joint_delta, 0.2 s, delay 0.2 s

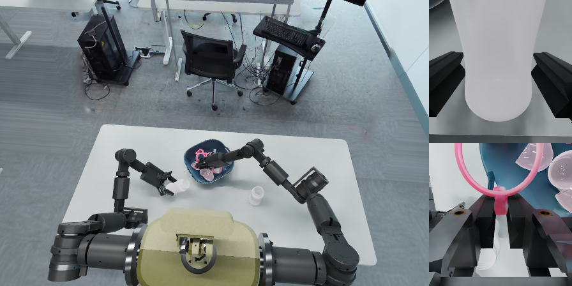R joints -34 88 35 -63 68 64 46, 480 71 156, 12 66 -74, -1 -75 -66, 11. L joints -109 -99 91 -96 -35 116 72, 382 206 68, -12 -63 -76, -99 7 10, 63. Camera -80 -42 1289, 53 3 -85, 7 -100 1

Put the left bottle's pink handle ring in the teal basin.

R524554548687482456702489 L500500500500500500500459
